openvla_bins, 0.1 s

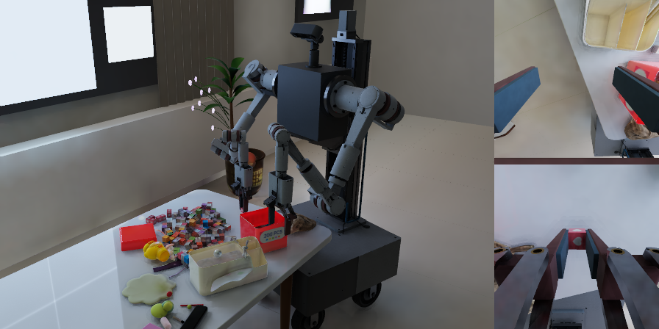R -14 182 2017, 0 94 34, -56 -29 78, 19. L 105 212 1553, -1 94 34, -53 -29 79, 78. Camera 915, 0 -94 -34

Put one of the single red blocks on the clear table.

127 128 128 128 128 128 53 128 128 128 128 128 128 255
